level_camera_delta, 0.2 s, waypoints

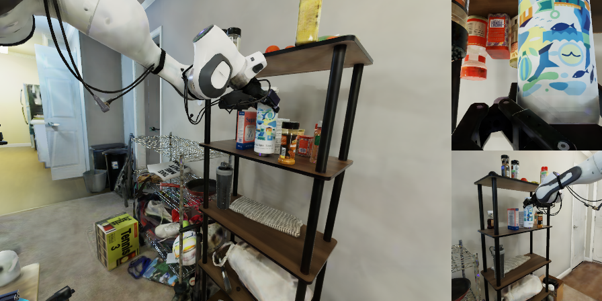R 161 -7 703, 67 53 53, -62 0 78, 78. Camera 167, 1 22 98, 100 -4 0

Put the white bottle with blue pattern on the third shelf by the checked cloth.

R498483498500500500459
